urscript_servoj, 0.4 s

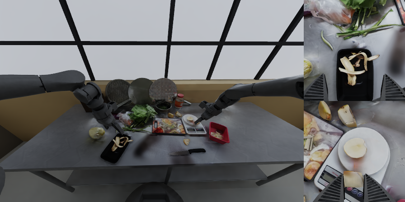R joints 60 -56 -143 -76 89 -36 21, 601 -398 90, 29 16 -94, 47 -88 -1, 43. L joints -60 75 118 -114 -134 64 43, 448 286 168, 15 -6 -99, -35 -94 0, 119. Base. Camera 53 24 672, 84 0 -54, 0 -100 0
servoj([1.0386, -0.9858, -2.4943, -1.3329, 1.5578, -0.6251, 0.3612]) # right
rq_move(164) # right
servoj([-1.0449, 1.3079, 2.0584, -1.9975, -2.3474, 1.1115, 0.7530]) # left
rq_move(2) # left
set_base([0.000, 0.000, 0.0000])

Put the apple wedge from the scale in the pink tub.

servoj([1.0681, -1.1062, -2.4599, -1.3655, 1.8394, -0.7330, 0.0333]) # right
rq_move(176) # right
set_base([0.000, 0.000, 0.0001])
